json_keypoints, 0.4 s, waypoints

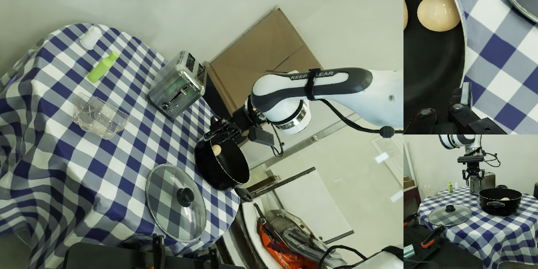R 531 -72 139, 1 0 -100, -31 95 0, 73. Camera 6 495 508, 63 -63 -45, -14 -67 73
{"arm": {"points": [529.3, -71.9, 259.3, 544.9, -115.9, 139.4, 516.6, -27.7, 139.2]}}

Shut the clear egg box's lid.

{"arm": {"points": [466.6, 80.9, 287.2, 508.2, 48.0, 170.1, 439.5, 109.1, 164.7]}}
